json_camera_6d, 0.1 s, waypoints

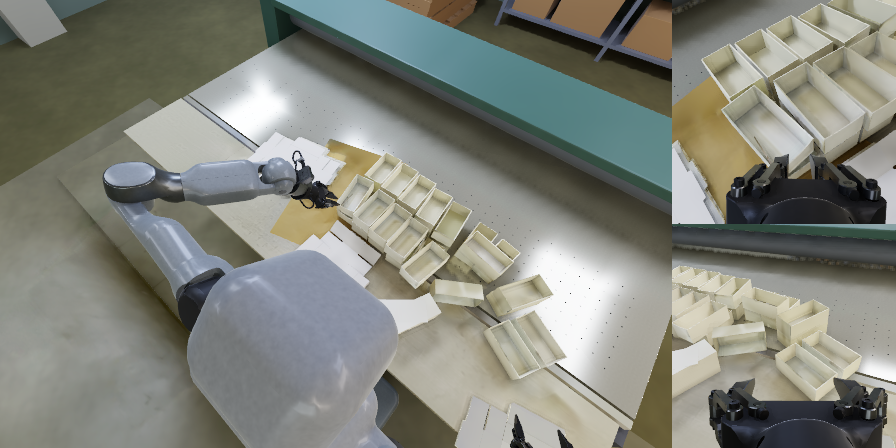R 442 441 705, 26 -38 89, 95 28 -16, 89. L 2 -79 1128, 59 16 79, 26 89 -38, 25. Camera 1092, 0 -52 -86
{"right": {"position": [0.442, 0.441, 0.705], "rotation": [0.190, -0.884, -0.428, 0.948, 0.279, -0.155], "gripper": 0.089}, "left": {"position": [0.002, -0.079, 1.128], "rotation": [0.762, -0.430, -0.485, 0.261, 0.889, -0.376], "gripper": 0.025}}

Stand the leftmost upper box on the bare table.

{"right": {"position": [0.442, 0.441, 0.705], "rotation": [0.190, -0.884, -0.428, 0.948, 0.279, -0.155], "gripper": 0.089}, "left": {"position": [0.047, -0.088, 1.133], "rotation": [0.961, -0.038, -0.273, -0.038, 0.962, -0.270], "gripper": 0.025}}
